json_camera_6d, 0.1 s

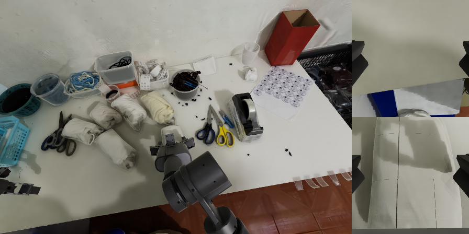R -15 96 614, -4 -11 99, 98 -21 2, 78. L -522 256 549, 8 50 86, 100 1 -10, 78. Camera 651, -9 -48 -87
{"right": {"position": [-0.015, 0.096, 0.614], "rotation": [-0.203, -0.972, -0.120, 0.978, -0.207, 0.016], "gripper": 0.078}, "left": {"position": [-0.522, 0.256, 0.549], "rotation": [0.056, -0.866, 0.497, 0.995, 0.007, -0.099], "gripper": 0.078}}

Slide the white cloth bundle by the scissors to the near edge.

{"right": {"position": [-0.014, 0.100, 0.621], "rotation": [-0.202, -0.972, -0.119, 0.979, -0.205, 0.011], "gripper": 0.078}, "left": {"position": [-0.522, 0.256, 0.549], "rotation": [0.056, -0.866, 0.497, 0.995, 0.007, -0.099], "gripper": 0.078}}
